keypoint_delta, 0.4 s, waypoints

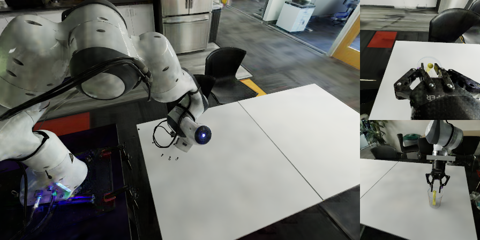R 6 727 614, -25 71 66, 94 0 35, 40. Camera 849, 1 72 69, 100 -1 0

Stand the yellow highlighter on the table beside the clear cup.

R500498500504500501495501498
